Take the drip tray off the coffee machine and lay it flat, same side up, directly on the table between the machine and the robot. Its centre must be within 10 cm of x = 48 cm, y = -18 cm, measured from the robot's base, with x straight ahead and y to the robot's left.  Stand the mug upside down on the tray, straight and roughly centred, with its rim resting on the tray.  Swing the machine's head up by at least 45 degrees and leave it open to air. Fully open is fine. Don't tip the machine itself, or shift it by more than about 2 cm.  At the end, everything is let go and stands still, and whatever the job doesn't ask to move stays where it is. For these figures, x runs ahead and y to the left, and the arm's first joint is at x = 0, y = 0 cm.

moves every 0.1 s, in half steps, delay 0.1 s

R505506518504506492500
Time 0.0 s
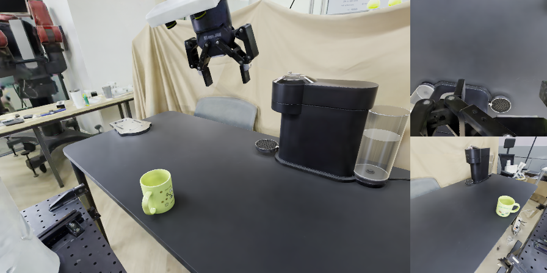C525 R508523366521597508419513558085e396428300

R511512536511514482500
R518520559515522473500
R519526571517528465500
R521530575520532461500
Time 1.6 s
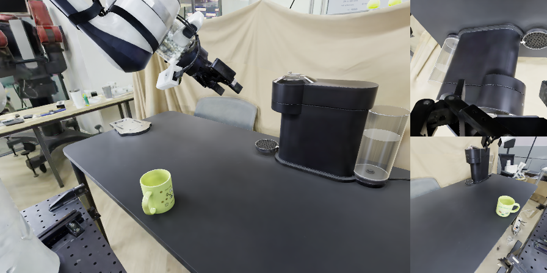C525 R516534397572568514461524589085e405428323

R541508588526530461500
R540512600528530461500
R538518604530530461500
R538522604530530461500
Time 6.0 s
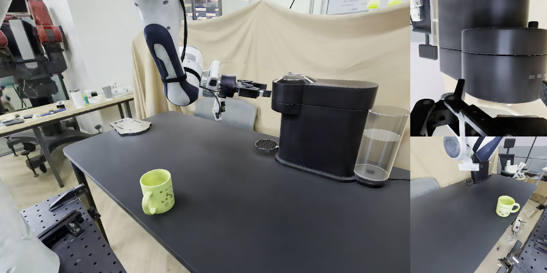C525 R552541428598517489511501599085e456458345

R528506499
R524508493
R520504489
R517500485
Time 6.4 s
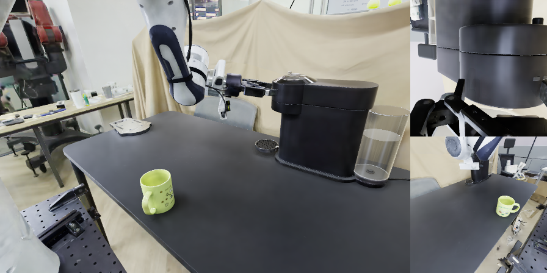C525 R555541428598517489511501599085e457458345

R515492485504498504500
R513484482504500506500
R519466473508500508500
R524448461510502510500
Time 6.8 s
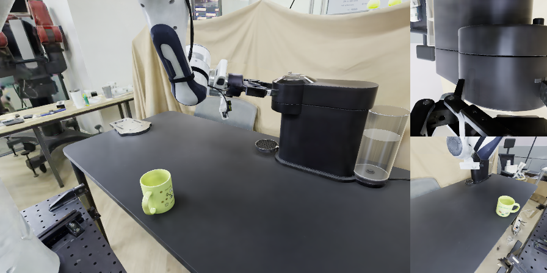C525 R556541428598518491509500600085e457458344

R528430447510502510500
R533414435510504510500
R531416433508508504500
R531422431506510498500
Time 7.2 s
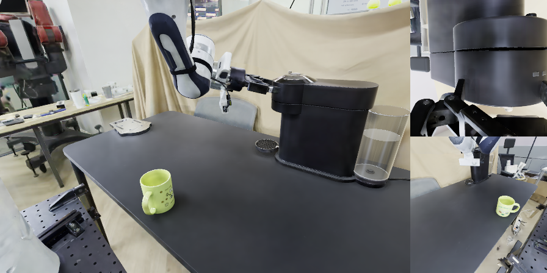C525 R557539429596527496505496600085e456455341

R531432431502514494500
R531444429502514494500
R531442429502516496500
R531436429504516498500
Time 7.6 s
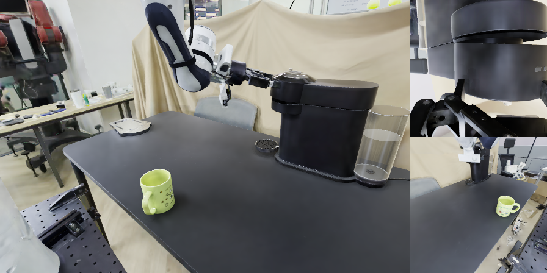C525 R557535429596528498504495600085e454452339

R531436429504516496500
R531440429502514496500
R518458455502514496500
R505476480500514496500
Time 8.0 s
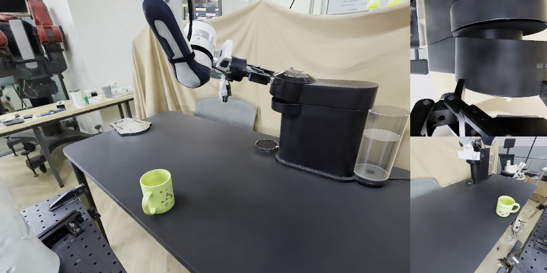C525 R557532429596529498504493600085e453451338

R498484490500514496500
R478502505500514496500
R457526520500512498500
R451538524500510500500
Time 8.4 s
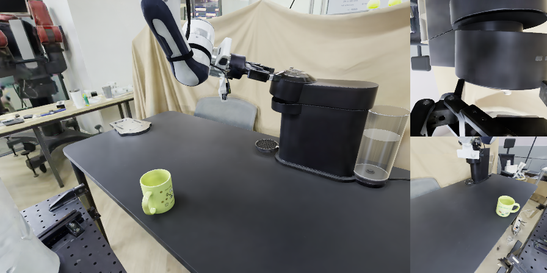C525 R555530430596527495507494600085e452451340

R461564518496508494500
R478580509490508488500
R490594504487508479500
R498576502491506484500
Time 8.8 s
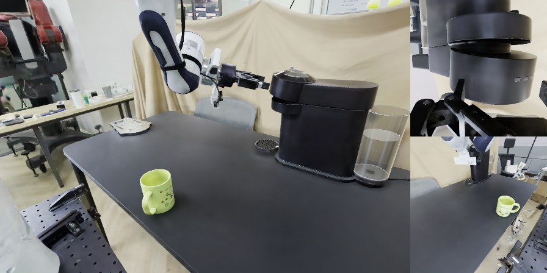C525 R550540433597523493508500600085e453456345

R504568500496506488500
R510558496502506492500
R519552487504506494500
R523556481504506494500
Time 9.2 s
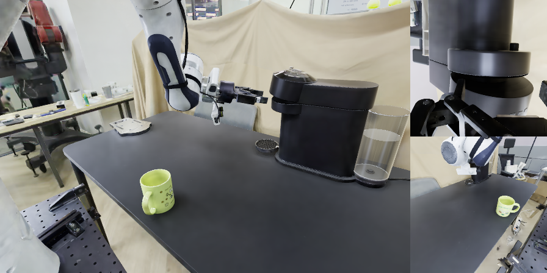C525 R550550434598519492508503600085e456462350

R525546475504504496500
R527536473504504496500
R525520475506504496500
R521508479506504496500
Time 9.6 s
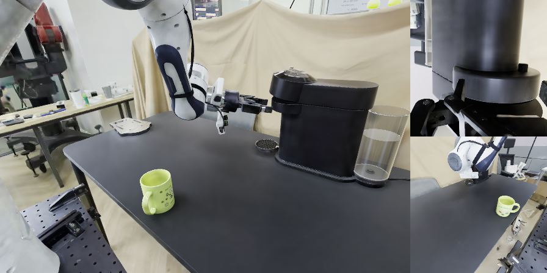C525 R553556431598518491509503600085e459466351

R519504481506502498500
R517502483506502498500
R517500483506502500500
R515496483506500500500
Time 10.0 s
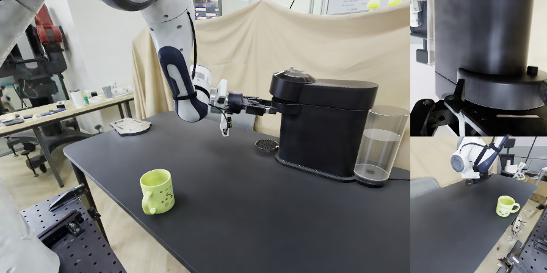C525 R556556428598517490510503599085e459466351

R515484483506500500500
R513472482506500500500
R513458482506502500500
R513444480506502500500
R511430480506502500500
